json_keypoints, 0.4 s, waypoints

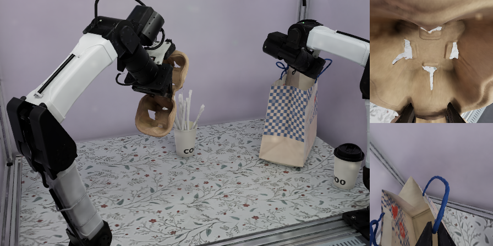R 361 -392 336, 47 -78 -41, -88 -40 -25, 6. L 176 172 379, 48 -51 -71, -73 -68 0, 33. Camera -772 430 721, 87 -29 -40, -32 -95 0
{"right": {"points": [304.6, -297.8, 385.5, 372.5, -386.4, 339.6, 350.0, -396.7, 333.3]}, "left": {"points": [118.7, 233.0, 464.2, 156.5, 153.4, 378.5, 195.6, 189.9, 378.6]}}

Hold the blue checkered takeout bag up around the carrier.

{"right": {"points": [281.2, -293.8, 436.3, 363.0, -367.7, 387.8, 347.3, -379.3, 383.2]}, "left": {"points": [118.7, 232.9, 464.4, 158.7, 155.3, 378.7, 193.6, 187.9, 378.7]}}
